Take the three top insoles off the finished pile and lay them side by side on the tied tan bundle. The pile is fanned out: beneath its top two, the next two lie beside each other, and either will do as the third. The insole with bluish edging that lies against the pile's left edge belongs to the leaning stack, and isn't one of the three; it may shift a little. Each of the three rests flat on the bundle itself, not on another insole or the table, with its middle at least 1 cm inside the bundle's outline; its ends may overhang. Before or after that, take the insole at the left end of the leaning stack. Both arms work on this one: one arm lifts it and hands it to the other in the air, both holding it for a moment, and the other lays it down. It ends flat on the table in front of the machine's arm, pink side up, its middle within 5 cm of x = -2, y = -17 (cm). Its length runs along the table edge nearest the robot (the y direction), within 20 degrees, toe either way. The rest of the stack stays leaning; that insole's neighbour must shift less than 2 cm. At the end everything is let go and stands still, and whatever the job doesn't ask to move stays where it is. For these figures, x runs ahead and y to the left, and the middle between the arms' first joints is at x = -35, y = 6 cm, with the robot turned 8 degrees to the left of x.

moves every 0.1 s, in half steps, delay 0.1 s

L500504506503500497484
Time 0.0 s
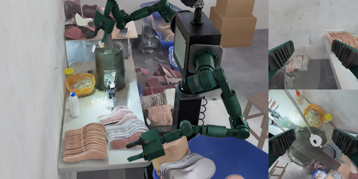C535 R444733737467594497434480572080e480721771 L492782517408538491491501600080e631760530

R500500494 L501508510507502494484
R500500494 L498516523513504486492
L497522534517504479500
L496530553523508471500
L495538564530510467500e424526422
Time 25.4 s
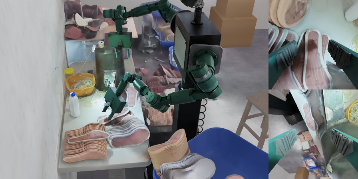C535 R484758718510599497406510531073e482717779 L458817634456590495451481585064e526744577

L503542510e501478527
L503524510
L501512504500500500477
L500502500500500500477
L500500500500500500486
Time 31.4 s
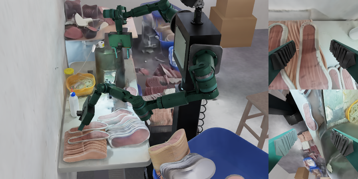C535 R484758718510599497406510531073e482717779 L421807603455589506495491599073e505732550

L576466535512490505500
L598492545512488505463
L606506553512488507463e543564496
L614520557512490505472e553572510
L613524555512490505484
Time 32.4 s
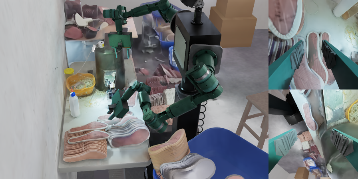C535 R484758718510599497406510531073e482717779 L462813626446583513480472594036e521752548

L500526508e518512514
L499512504
hold
hold
hold
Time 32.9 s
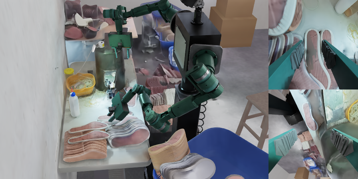C535 R484758718510599497406510531073e482717779 L462817627446583514480472594036e524754551

L494508502498500499500
L490516501
L484532502495502497500
L483546505495502495500
L492534508
L502522508
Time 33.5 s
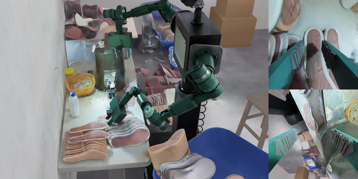C535 R484758718510599497406510531073e482717779 L459825628448585511480476595036e524753555

L504512505500500500540
L501504502500500500540
L501500502500500500532
L501500502500500500520
L500500500500500500509
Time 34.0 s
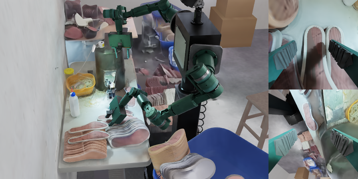C535 R484758718510599497406510531073e482717779 L459826629448585511480475595072e524753556

hold
L500502500500500500488
L500502500500500500488
L501504502500500500494e491494498
L502508501e492494500
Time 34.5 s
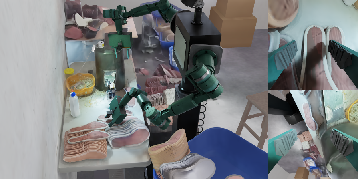C535 R484758718510599497406510531073e482717779 L460827629448585511480475595066e524753556

L501506502
L501504502
L499502502500500500476
L498502501500500500476
L499502498500502500485
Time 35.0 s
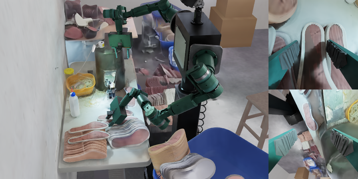C535 R484758718510599497406510531073e482717779 L460828630448585511480475595056e524753557

L500500500500502500487
L501500502500500500487
L500500500500500500487
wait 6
L498490501500498500490
L496480501
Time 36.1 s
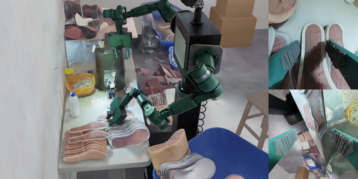C535 R484758718510599497406510531073e482717779 L460828630448585511481475595055e523752557

L486476502500486500490
L474478503500476500490
L474466505498480501490
L481452507498486501490
L490430509498496501490
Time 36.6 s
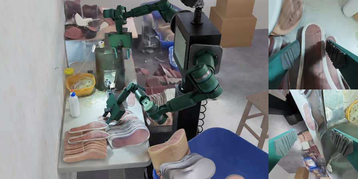C535 R484758718510599497406510531073e482717779 L455821630447585503468477592055e522749562

L498412507496504499490
L491422484494510500490
L480436460494512500490
L465460421493510498490
L454476397491512498490
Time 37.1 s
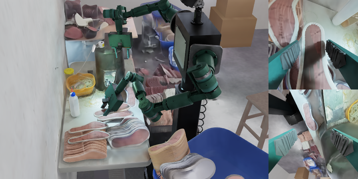C535 R484758718510599497406510531073e482717779 L453803626448586503474481595055e515743558

L449492379491512498490
L449496379491512498490
L448498375491512498490
L449496377493512498490
L448500375493510498490e507498415
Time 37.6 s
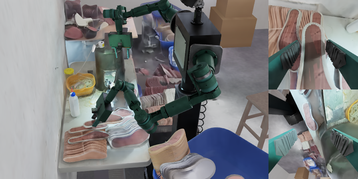C535 R484758718510599497406510531073e482717779 L440801596450587502486490599055e510741533

L449504377492510500490e514500425
L456516390494508500490
L459522399496508499490
L467522422496506499490
L474520437
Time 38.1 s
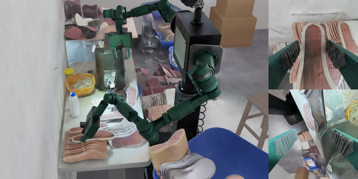C535 R484758718510599497406510531073e482717779 L428804567451587502496496600055e512739515

L482512459498502499490
L490508474
L495504491e506508498
L499500496
L501500496
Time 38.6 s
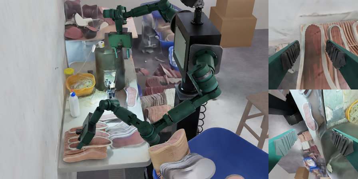C535 R484758718510599497406510531073e482717779 L425806559452588501497498600055e513739511

hold
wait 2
L499508496
L498514494501500502490
L498526492501498504490
L497536490499498504490
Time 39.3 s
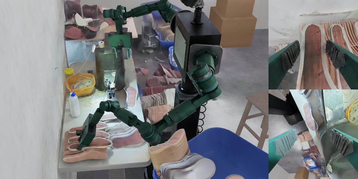C535 R484758718510599497406510531073e482717779 L425808559451587501497497600055e513740511

L500532492
L501520498
L500510500501500502519
L500502500501500502519
L500500500500500500513
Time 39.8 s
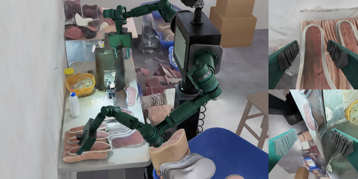C535 R484758718510599497406510531073e482717779 L424814557449586500496497600065e515742511

hold
hold
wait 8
L502492501
L504484501
L510466499
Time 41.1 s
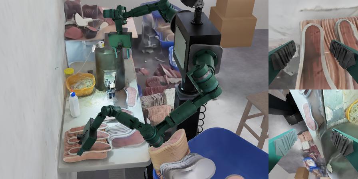C535 R484758718510599497406510531073e482717779 L425813558449586500497498600073e515742511

L514450498
L524440497
L534436497
L532448495
L526460497
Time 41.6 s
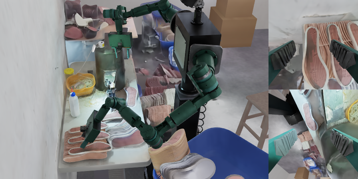C535 R484758718510599497406510531073e482717779 L431800558449586501497497600073e516740506

L518474497
L510482497
L506492498
Le505508503
Le504508505
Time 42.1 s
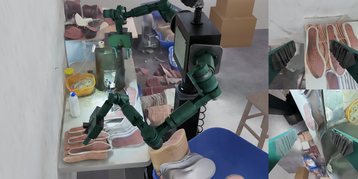C535 R484758718510599497406510531073e482717779 L434794557449586500497497600073e516738503

hold
hold
hold
hold
hold
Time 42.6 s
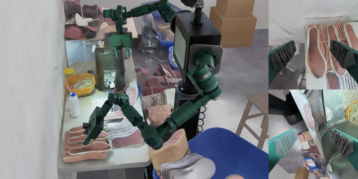C535 R484758718510599497406510531073e482717779 L434794557449586500496498600073e516739503

hold
hold
hold
hold
hold
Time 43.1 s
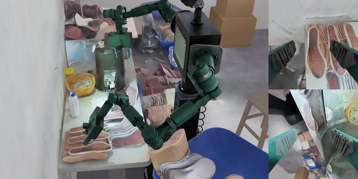C535 R484758718510599497406510531073e482717779 L434794557449586500496498600073e516739503

hold
hold
hold
hold
hold
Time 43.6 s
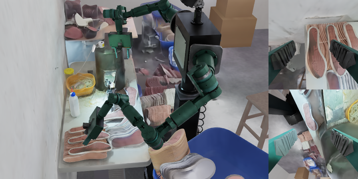C535 R484758718510599497406510531073e482717779 L434794557449586500496498600073e516739503

done
